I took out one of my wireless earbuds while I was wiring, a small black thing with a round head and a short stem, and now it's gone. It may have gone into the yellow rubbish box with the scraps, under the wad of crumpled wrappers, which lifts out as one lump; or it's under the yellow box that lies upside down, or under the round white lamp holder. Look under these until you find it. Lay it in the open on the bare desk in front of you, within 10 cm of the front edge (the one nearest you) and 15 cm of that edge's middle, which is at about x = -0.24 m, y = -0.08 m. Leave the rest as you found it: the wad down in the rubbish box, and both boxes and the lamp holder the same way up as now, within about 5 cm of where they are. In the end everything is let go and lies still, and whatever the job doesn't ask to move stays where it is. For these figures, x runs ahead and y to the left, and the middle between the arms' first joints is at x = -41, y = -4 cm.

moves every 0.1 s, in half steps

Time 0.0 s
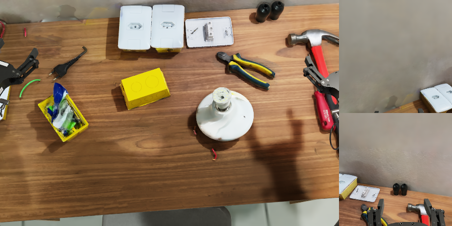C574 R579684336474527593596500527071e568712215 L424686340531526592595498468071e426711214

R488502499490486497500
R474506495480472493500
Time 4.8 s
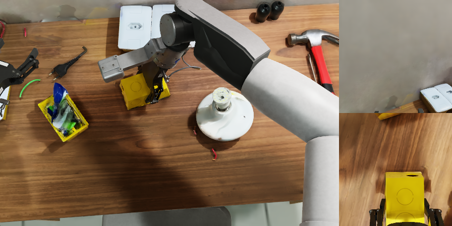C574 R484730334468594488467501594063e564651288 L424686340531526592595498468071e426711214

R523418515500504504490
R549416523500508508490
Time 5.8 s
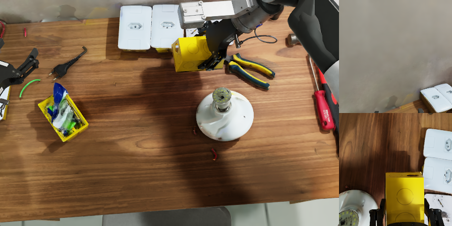C574 R517710347451587492485500599063e586643282 L424686340531526592595498468071e426711214

hold
hold
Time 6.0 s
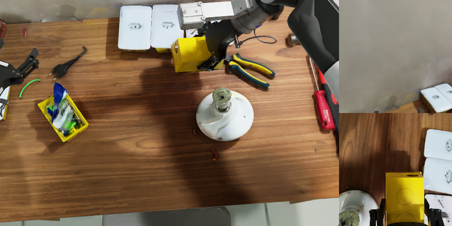C574 R517710347451587492484500599063e586643281 L424686340531526592595498468071e426711214

hold
R471508490500496496490
R443516477502490492490
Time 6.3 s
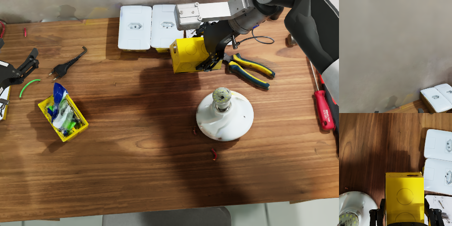C574 R516710347452588493485500599063e586643282 L424686340531526592595498468071e426711214

R406526461501484488490
R391532456503482486490
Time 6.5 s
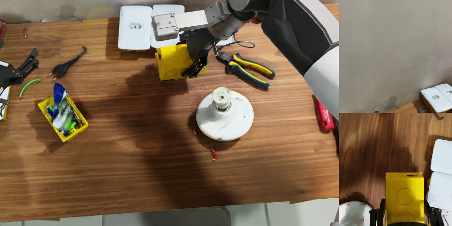C574 R504713343458590491479500598063e579643285 L424686340531526592595498468071e426711214

R385538452503480484490
R387540452503480484490
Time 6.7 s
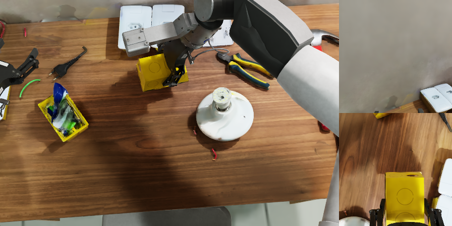C574 R493717338464593490473500596063e572643287 L424686340531526592595498468071e426711214

R420556464503486490490
R453570477502492494490e452518509
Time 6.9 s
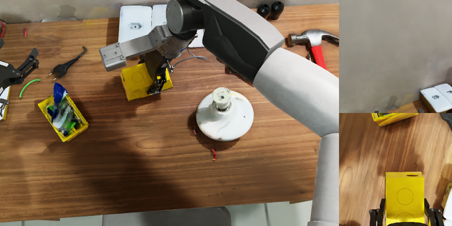C574 R486723336467594490469499595063e566645288 L424686340531526592595498468071e426711214

R485566489e472518504
R494550494
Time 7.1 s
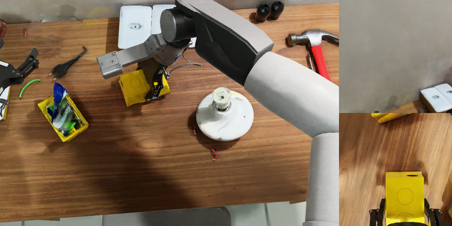C574 R485729335468594489468500595063e563646289 L424686340531526592595498468071e426711214

R498536498
R500530496
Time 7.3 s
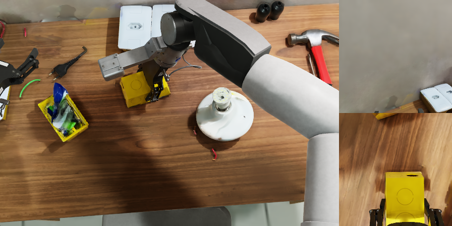C574 R485732335468594489468500595063e563648289 L424686340531526592595498468071e426711214

R498516496
R498506496
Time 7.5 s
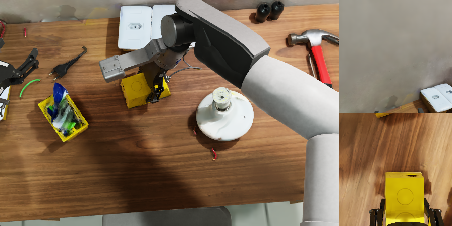C574 R485733335468594489468500595063e562649289 L424686340531526592595498468071e426711214

hold
hold
hold
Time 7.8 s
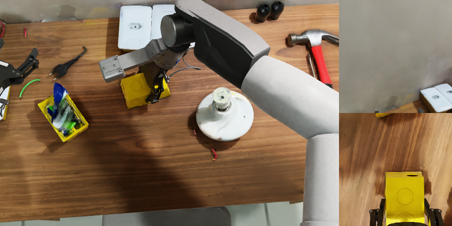C574 R485733335468594489468500595063e562649289 L424686340531526592595498468071e426711214

R498500498500500500514
R498498498500500500508
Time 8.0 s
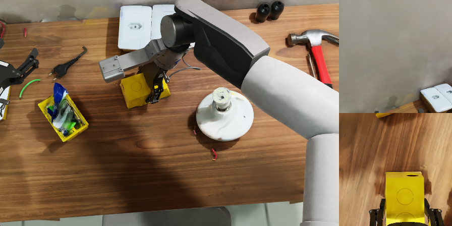C574 R485733335468594489468500595064e562649289 L424686340531526592595498468071e426711214

R500468500500500500506
R500440500
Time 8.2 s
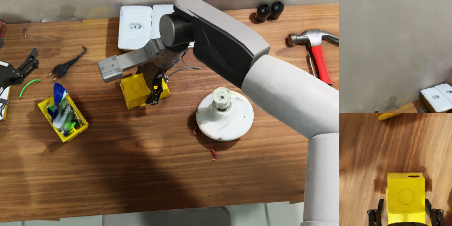C574 R484730334469594489468501595070e563647289 L424686340531526592595498468071e426711214

R522410499500508504500
R544398494500514506500
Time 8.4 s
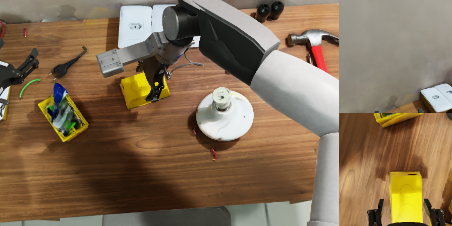C574 R485723333467594489469501595070e566644289 L424686340531526592595498468071e426711214

R570398490500520506500
R581404484500524506500
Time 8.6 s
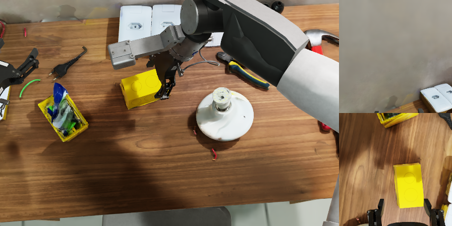C574 R491713332465593491476501597070e575639286 L424686340531526592595498468071e426711214

R599430479500530508500
R611450474501534510500
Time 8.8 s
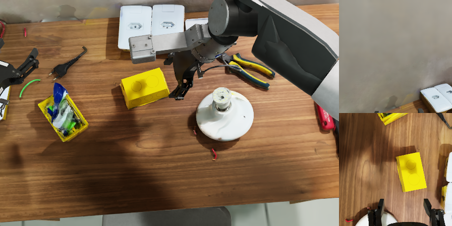C574 R504705329461592496489500599070e590636279 L424686340531526592595498468071e426711214

R623478469499536512500
R623490469501538512500
